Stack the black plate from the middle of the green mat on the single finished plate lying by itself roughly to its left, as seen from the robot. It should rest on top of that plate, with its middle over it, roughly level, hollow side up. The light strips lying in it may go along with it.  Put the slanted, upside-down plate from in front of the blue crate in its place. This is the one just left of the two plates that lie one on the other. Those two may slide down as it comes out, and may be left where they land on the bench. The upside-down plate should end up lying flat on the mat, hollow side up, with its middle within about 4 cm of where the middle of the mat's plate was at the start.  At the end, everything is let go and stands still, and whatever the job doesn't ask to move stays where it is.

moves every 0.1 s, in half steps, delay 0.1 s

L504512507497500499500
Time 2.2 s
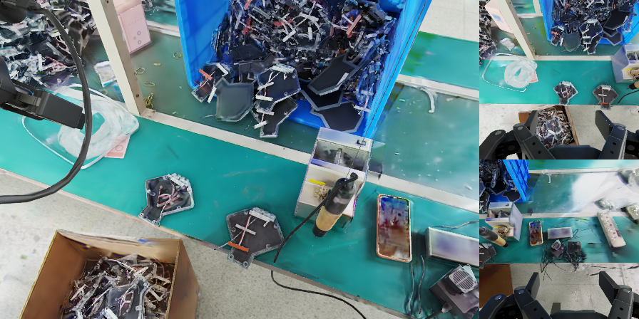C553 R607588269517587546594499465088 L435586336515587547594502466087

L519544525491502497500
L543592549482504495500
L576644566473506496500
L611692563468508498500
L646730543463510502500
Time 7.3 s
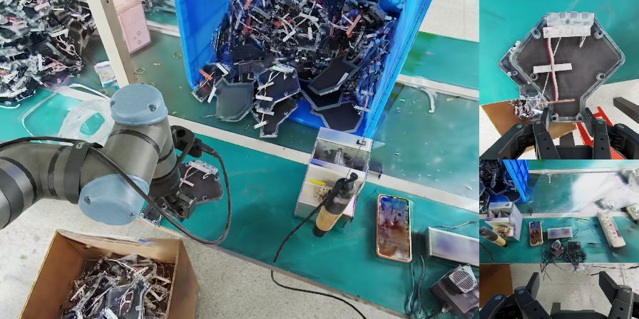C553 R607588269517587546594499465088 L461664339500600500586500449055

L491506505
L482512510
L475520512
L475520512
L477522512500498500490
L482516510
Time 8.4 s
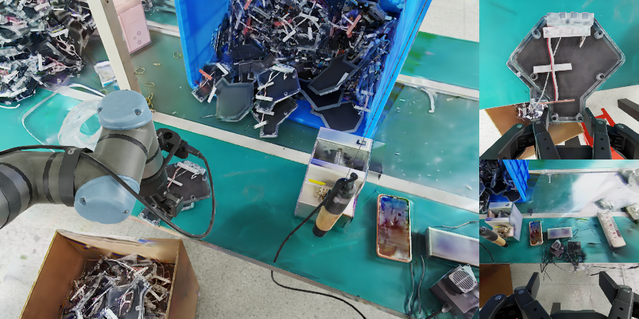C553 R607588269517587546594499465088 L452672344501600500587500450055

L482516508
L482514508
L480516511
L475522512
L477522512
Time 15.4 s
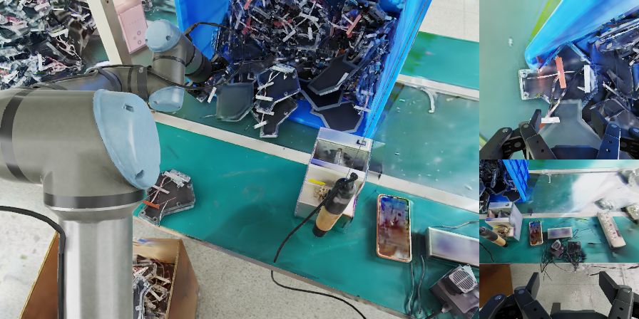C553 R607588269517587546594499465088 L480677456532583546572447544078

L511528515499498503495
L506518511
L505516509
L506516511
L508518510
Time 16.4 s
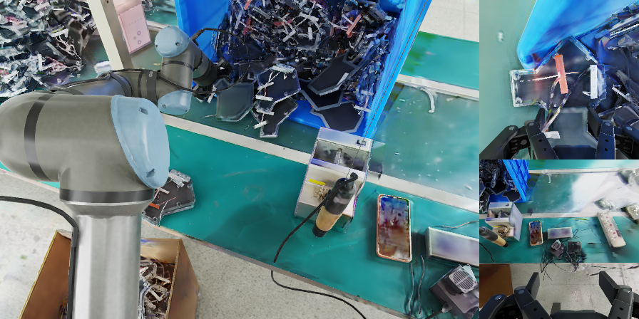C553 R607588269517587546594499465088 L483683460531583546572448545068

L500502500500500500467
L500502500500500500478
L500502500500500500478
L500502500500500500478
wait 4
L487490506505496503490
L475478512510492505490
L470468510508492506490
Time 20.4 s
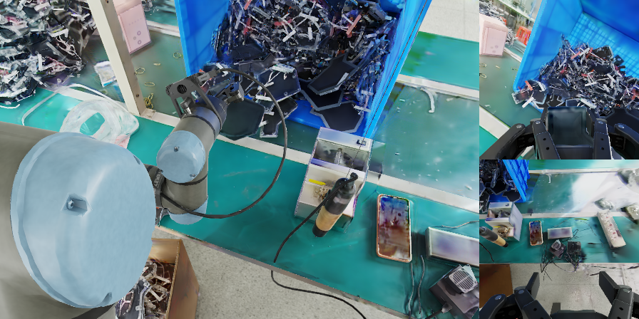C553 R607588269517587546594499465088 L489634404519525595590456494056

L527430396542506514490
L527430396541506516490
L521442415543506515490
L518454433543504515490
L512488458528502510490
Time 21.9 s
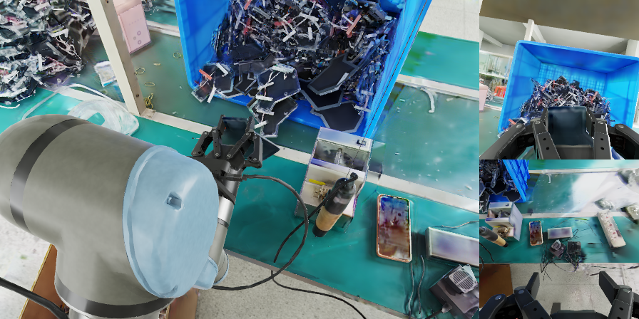C553 R607588269517587546594499465088 L497628373525481595594481472056

L508528480507500502490
L508528480507500502490
L509526482508500504490
L506526481508502504490
L508528480507502502490
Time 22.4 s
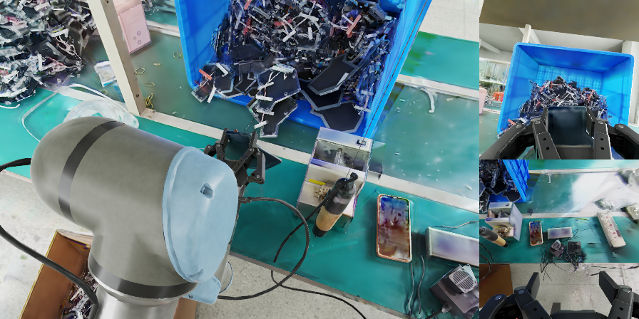C553 R607588269517587546594499465088 L499633369525476594594485471056

L508530479507502502490
L508530480507500502490
L506528481508500504490
L508528480507500502490
L506526481505502503490
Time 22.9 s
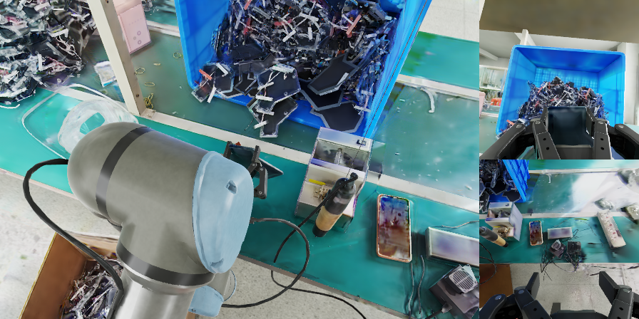C553 R607588269517587546594499465088 L500639364526471592594488469056

L506528481505502503490
L506528481508502504490
L506530481508500504490
L508530480507502502490
L506530479507502502490
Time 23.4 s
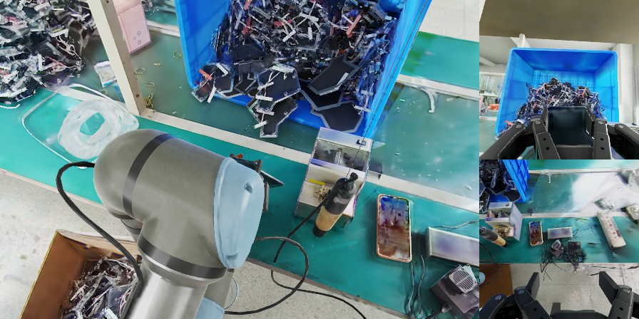C553 R607588269517587546594499465088 L502644360528466590594492468056

L506530479507502502490
L506528481508500504490
L505528482505500503490
L502528480507500502490
L501530479507502502490
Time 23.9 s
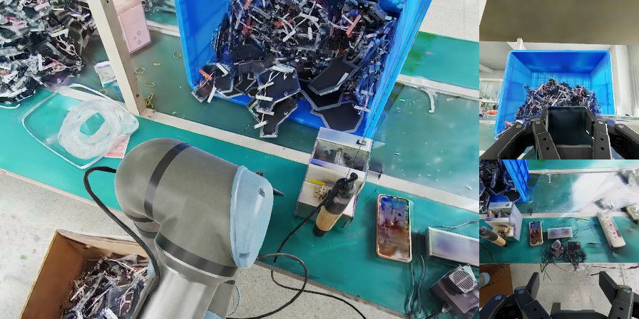C553 R607588269517587546594499465088 L503650356529462588594495467056

L504530480508502504490
L504530480508502504490
L502530480508500504490
L502528480507500502490
L499520477
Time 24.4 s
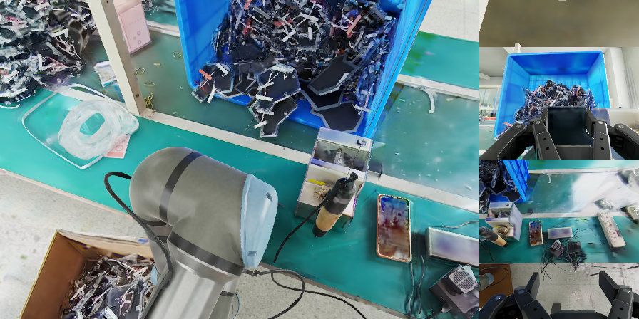C553 R607588269517587546594499465088 L503656352531457585594499466056

L493514473
L489510468
L489512468
L490510470
L491514471492500502490
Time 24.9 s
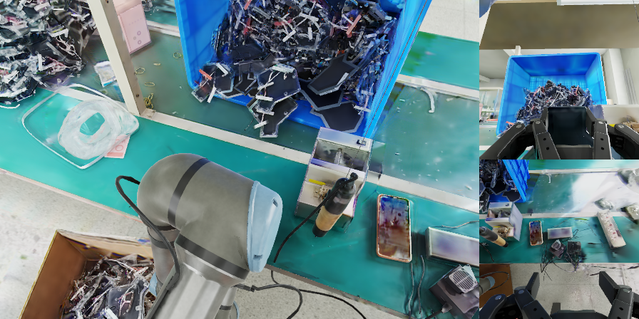C553 R607588269517587546594499465088 L501658346531456585594500466056

L490514470487500504490
L490516470483500506490
L491514471483502506490
L494510481489502504490
L494512481489500504490
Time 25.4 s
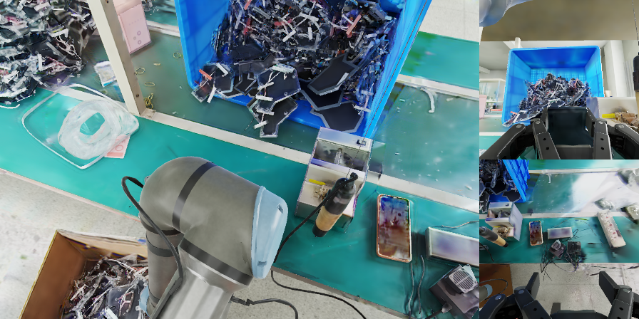C553 R607588269517587546594499465088 L499661339533467589594500465056

L493516479489500504490
L491520471484500507490
L491520471484500507490
L494516481489500504490
L494516483489500504490
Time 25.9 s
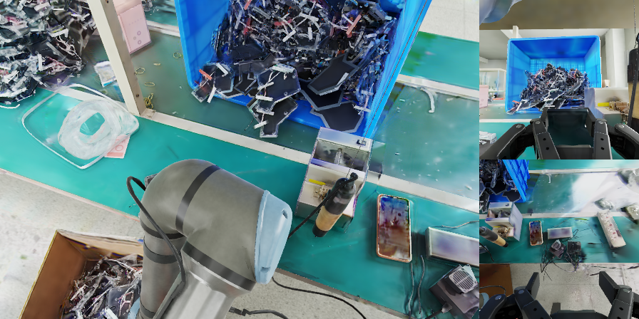C553 R607588269517587546594499465088 L497664335533476591594500466056

L494520481489500504490
L492528475484500507490
L490528476483500506490
L494520483487500504490
L496524489483500506490
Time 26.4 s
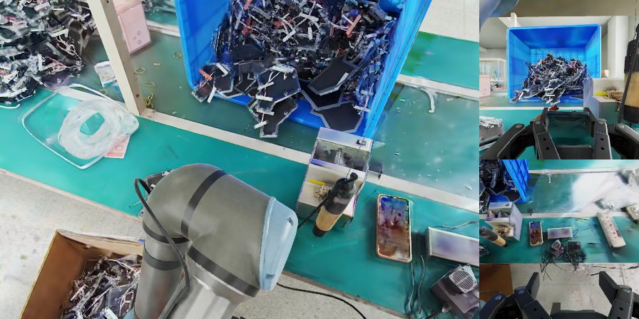C553 R607588269517587546594499465088 L496668330534487593594500466056

L499530490480500509490
L499530492478500509490
L504528494477500507490
L506530500475500508490
L506528500479500507490
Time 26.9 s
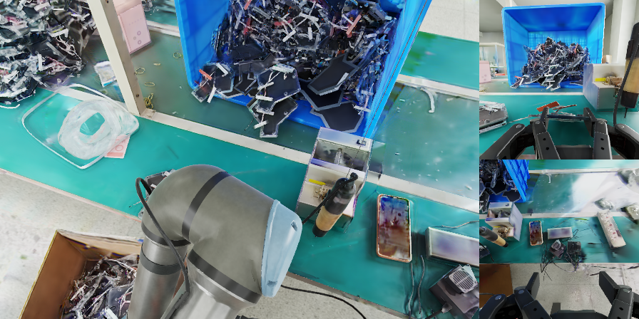C553 R607588269517587546594499465088 L496674329534503594594500466056

L507528502480500509490
L507530502477500507490
L507526502477500507490
L507526502477500507490
L508528504478500509490
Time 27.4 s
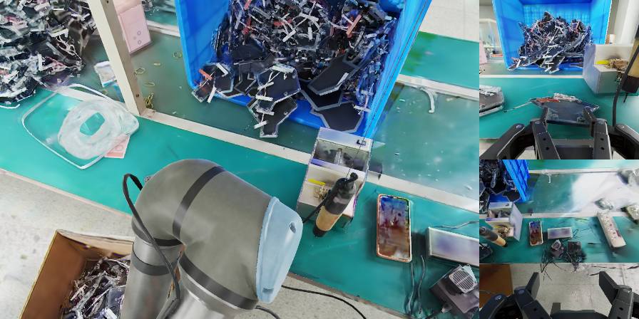C553 R607588269517587546594499465088 L497680329533523592594500466056

L506526504480500509490
L506528504479500507490
L504530505475500508490
L503526503477500507490
L501518502489500504490
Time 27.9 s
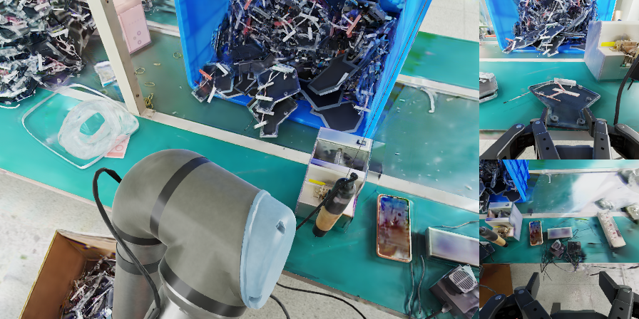C553 R607588269517587546594499465088 L498687331531541586594500466056

L499514498
L499514498
L499512498
L500508500498500501517
L500506500498500501517
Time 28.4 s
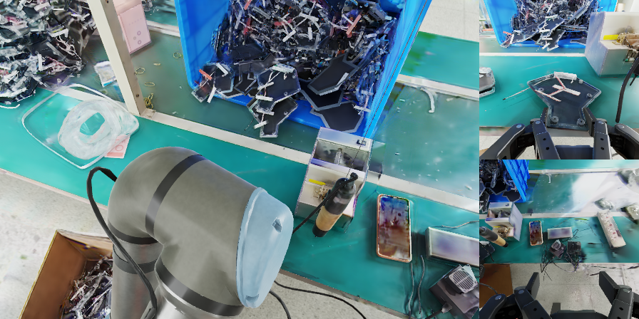C553 R607588269517587546594499465088 L498689331531542585594500466056

L500504500498500501517
L499502498500500500510
hold
hold
hold
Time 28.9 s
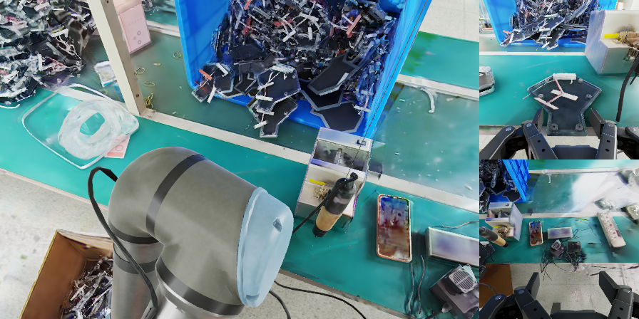C553 R607588269517587546594499465088 L498689331531542585594500466073

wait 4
L495468491485500507505
L492434482470500512505
L477396476461500515510
L469398481464500512505
L470424487475500508500
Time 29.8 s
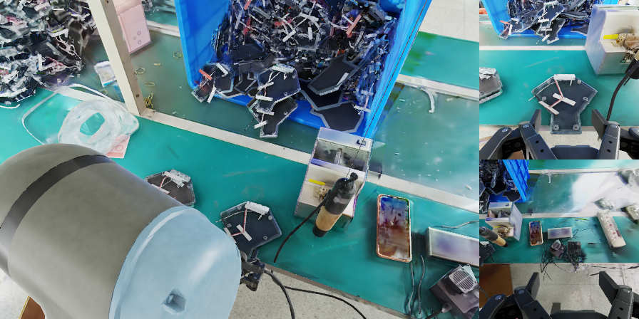C553 R607588269517587546594499465088 L495676327527562574594500466083

L474432490477500507500
L482454491483500506500
L474428492477500507500
L482454491483500506500
L487458498490500503500
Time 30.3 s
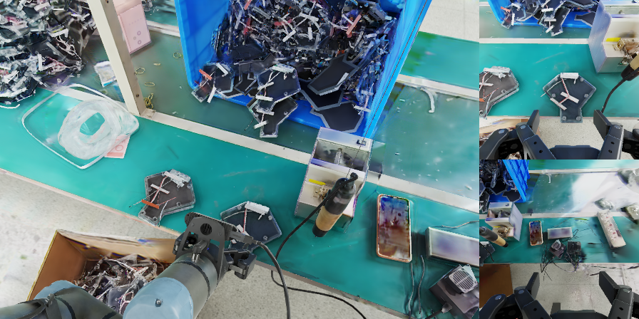C553 R607588269517587546594499465088 L490664324523574563594500466083

L498492501
L501496504
hold
hold
hold
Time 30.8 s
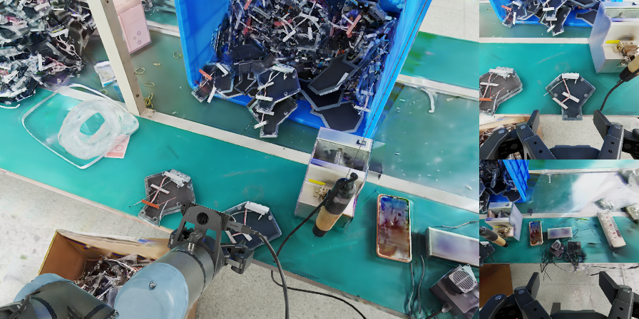C553 R607588269517587546594499465088 L489661324523576561594500466083

hold
hold
hold
hold
hold
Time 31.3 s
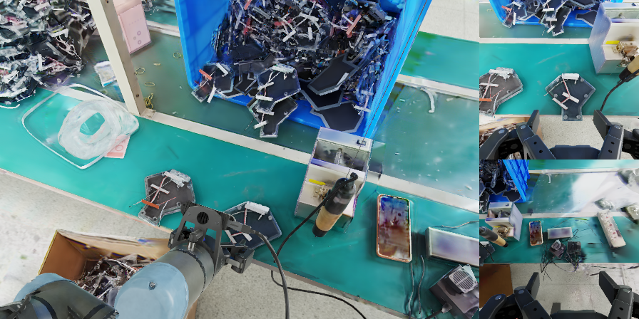C553 R607588269517587546594499465088 L489661324523576561594500466083

hold
hold
hold
hold
hold
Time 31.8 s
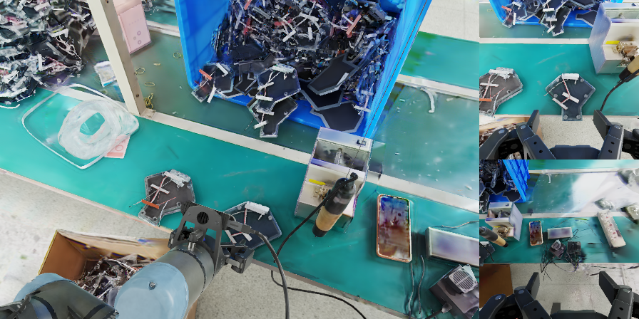C553 R607588269517587546594499465088 L489661324523576561594500466083

done
